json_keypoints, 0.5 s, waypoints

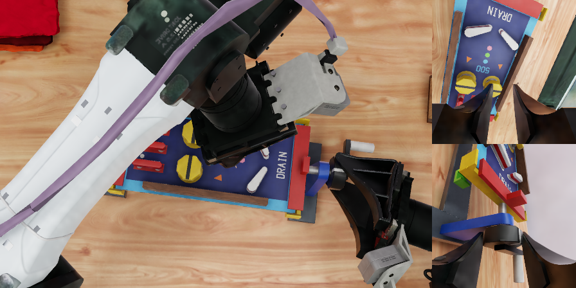R 264 -169 106, 36 93 -11, 46 -7 89, 48. L 279 -17 206, -14 -36 -92, -95 -20 22, 25. Camera 148 -1 755, 24 0 -97, 0 -100 0
{"right": {"points": [221.2, -280.0, 119.0, 248.5, -166.4, 75.7, 279.5, -171.1, 135.5]}, "left": {"points": [295.6, 25.7, 316.8, 257.2, -21.6, 210.9, 300.2, -12.6, 200.9]}}

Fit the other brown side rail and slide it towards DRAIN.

{"right": {"points": [215.4, -295.5, 121.3, 239.1, -181.6, 69.9, 277.8, -187.1, 144.2]}, "left": {"points": [304.2, 108.0, 337.1, 273.5, 57.1, 230.5, 316.3, 66.7, 222.9]}}
